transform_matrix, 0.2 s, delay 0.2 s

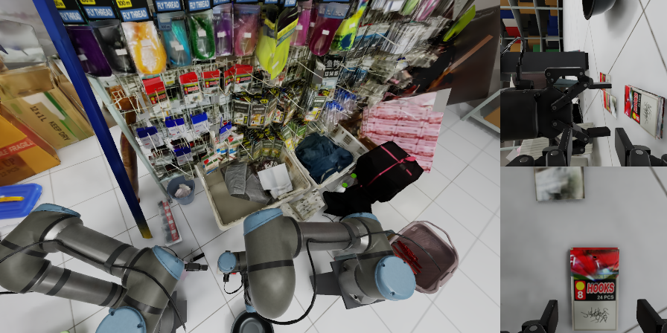R 158 118 63, 1 -1 -100, -99 17 -1, 77. L 169 230 113, -17 -97 -17, 3 17 -98, 44. Camera 49 112 1250, 53 -16 -84, -16 -98 8
right matrix: -0.172 -0.985 0.008 0.158 -0.985 0.172 -0.013 0.118 0.011 -0.010 -1.000 0.063; gripper: 0.077
left matrix: -0.985 0.025 -0.168 0.169 0.170 0.173 -0.970 0.230 0.005 -0.985 -0.175 0.113; gripper: 0.044

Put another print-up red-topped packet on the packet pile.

right matrix: -0.172 -0.985 0.008 0.158 -0.985 0.172 -0.010 0.118 0.008 -0.009 -1.000 0.078
left matrix: -0.985 0.025 -0.168 0.169 0.170 0.173 -0.970 0.230 0.004 -0.985 -0.175 0.113
